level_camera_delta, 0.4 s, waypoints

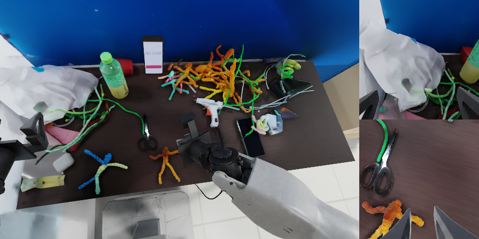R 79 543 118, -34 83 44, 87 9 49, 26. L -320 421 131, -11 37 92, 99 -3 13, 89. Camera 626, 12 94 33, 99 -13 0

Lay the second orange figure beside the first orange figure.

R543497654507511494502
